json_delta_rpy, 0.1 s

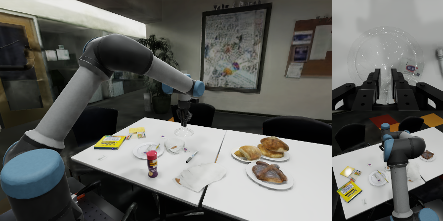R 751 -1 145, -1 0 -100, -36 -93 0, 13. Camera -94 -457 527, 78 55 -29, 56 -83 -3

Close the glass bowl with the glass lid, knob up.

{"arm": {"position": {"x": -15.9, "y": 1.2, "z": -0.8}, "grip": 0.00}}
